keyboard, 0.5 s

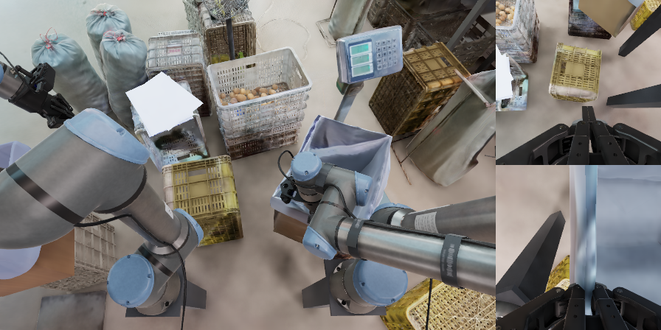R 221 920 298, 29 95 -11, 36 0 93, 5. L -509 680 504, 45 89 1, 30 -14 -94, 1. Camera 1733, -2 88 47, 100 2 0

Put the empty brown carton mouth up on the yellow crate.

R> a58 r64 w8 q21 x5
